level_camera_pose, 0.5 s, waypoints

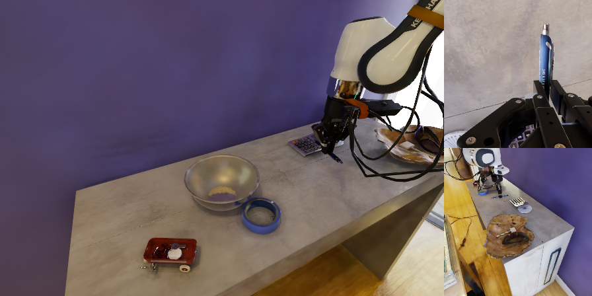R 314 369 573, -2 100 0, -98 -2 -21, 14. Camera 443, -1 53 85, 100 3 0
R578592393498600500402498479014

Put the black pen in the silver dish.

R532580376500600500434500425000
